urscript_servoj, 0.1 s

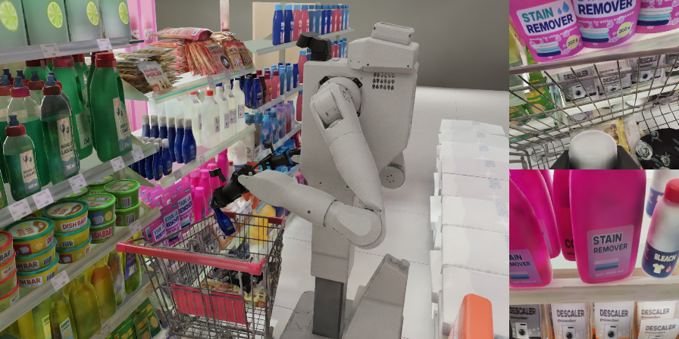R joints 31 -5 -2 126 -7 -26 -1, 447 -234 -432, 94 3 -35, 2 -100 -3, 89. L joints -35 31 14 -135 31 53 2, 392 323 -392, 72 -14 -68, -22 -97 -3, 23. Camera -331 1674 301, 36 -87 -34, -92 -38 0
servoj([0.5389, -0.0904, -0.0264, 2.2003, -0.1230, -0.4483, -0.0253]) # right
rq_move(2) # right
servoj([-0.6164, 0.5457, 0.2504, -2.3647, 0.5337, 0.9252, 0.0314]) # left
rq_move(189) # left

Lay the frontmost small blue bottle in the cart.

servoj([0.5347, -0.1179, -0.0643, 2.1595, -0.1487, -0.3823, 0.0170]) # right
servoj([-0.6217, 0.6406, 0.1931, -2.3085, 0.6365, 0.9492, -0.0352]) # left
rq_move(255) # left
